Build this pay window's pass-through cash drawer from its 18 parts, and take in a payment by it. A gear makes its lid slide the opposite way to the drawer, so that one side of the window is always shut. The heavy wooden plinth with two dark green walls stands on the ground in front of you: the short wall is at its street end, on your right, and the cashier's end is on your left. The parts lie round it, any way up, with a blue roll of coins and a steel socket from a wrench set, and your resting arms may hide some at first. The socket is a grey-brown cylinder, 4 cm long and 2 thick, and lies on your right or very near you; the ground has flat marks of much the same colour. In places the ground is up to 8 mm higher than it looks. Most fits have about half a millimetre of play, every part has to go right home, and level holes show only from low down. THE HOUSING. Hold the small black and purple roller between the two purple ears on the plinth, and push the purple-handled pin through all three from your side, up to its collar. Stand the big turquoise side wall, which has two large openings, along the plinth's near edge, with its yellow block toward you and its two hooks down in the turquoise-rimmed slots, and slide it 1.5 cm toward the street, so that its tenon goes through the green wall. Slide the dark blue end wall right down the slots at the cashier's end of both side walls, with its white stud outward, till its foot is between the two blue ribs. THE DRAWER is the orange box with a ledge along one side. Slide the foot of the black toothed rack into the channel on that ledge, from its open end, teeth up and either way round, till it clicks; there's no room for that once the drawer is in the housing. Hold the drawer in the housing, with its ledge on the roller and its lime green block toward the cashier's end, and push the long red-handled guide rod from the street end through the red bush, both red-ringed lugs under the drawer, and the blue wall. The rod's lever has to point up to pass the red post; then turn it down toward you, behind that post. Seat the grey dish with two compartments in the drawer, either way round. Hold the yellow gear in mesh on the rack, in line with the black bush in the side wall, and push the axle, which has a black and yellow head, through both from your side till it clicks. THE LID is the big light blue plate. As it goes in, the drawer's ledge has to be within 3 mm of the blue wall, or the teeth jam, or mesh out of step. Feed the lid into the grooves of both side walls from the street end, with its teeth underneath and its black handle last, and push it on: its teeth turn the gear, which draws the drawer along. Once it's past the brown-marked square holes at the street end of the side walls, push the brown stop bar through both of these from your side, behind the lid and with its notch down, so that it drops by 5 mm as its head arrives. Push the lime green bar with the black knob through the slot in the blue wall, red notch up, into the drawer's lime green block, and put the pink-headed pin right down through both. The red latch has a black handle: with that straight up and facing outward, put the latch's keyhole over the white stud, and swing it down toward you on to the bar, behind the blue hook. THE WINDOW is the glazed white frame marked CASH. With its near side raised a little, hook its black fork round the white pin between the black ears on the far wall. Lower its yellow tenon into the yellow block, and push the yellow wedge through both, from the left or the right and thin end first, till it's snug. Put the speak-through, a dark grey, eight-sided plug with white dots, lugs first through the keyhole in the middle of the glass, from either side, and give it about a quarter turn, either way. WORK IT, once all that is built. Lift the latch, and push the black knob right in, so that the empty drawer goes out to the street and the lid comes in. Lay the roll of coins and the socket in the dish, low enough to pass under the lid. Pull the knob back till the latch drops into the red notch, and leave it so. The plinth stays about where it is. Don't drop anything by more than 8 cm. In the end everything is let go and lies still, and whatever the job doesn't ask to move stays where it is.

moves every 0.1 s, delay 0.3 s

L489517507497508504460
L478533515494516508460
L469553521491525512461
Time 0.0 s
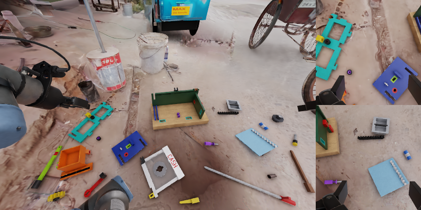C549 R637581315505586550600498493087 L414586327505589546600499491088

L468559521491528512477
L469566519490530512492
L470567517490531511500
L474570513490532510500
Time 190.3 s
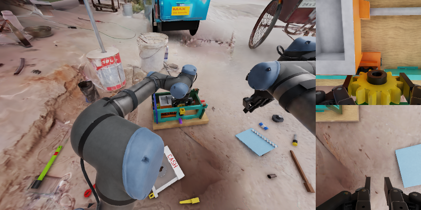C549 R610611338499600499599501512022 L534654377496600499599504512067

L500505499
L500505499
L500505500
L500505500
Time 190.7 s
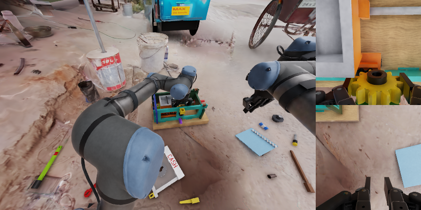C549 R610611338499600499599501512022 L534656377496600499599504512067

L500505500
L500505499
L500503499
L500502499
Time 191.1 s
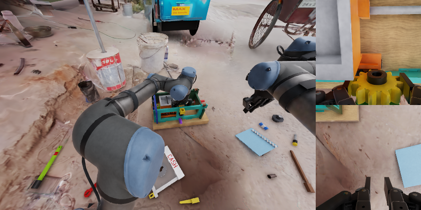C549 R610611338499600499599501512022 L534657377496600499599504512067

hold
hold
R518509507502505500518
R536518514503510500518
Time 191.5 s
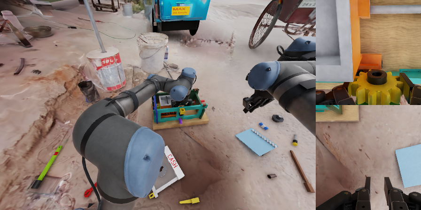C549 R610611338499600499599501512022 L534658377496600499599504512067

R556528518504514500518
R561531518504515500506
R567532514504516499500
R567533510504516499500
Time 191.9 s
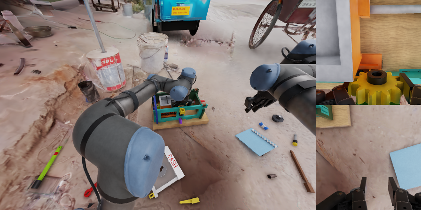C549 R621616342500600503600500502039 L534658377496600499599504512067

R568532503504515499500
R568533500504515499500
R567533494504515499500
R567534492504515499500
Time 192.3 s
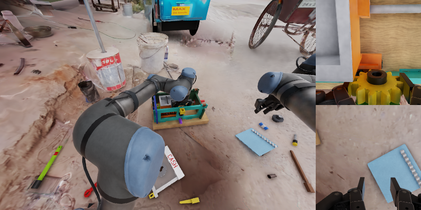C549 R643627346502600508599500484039 L534658376496600499599504512067

R567533486504514499500
R566534483503514499500
R564532479503514498500
R563533476503514498500
